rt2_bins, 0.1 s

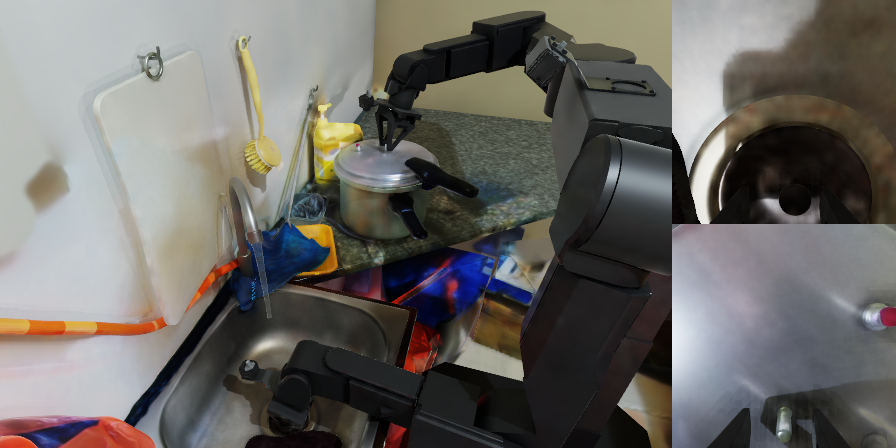R 358 -304 212, 20 20 -96, 70 -71 0, 29. L 410 229 -113, 27 0 -96, 0 -100 0, 33. Camera 173 662 656, 25 -78 -57, -95 -31 0

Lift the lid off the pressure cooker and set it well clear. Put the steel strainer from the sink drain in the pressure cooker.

0 128 128 128 128 128 128 180 128 129 126 128 128 128 169
